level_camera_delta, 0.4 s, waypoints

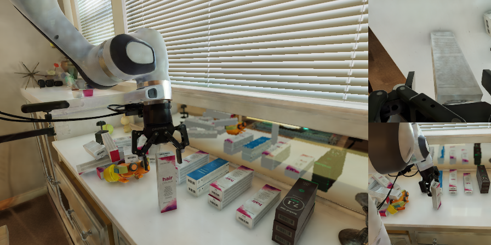R -60 261 481, 9 96 -25, 94 0 35, 87. Camera 388, -1 28 96, 100 2 0

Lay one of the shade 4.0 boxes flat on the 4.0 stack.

R501507499566501524501
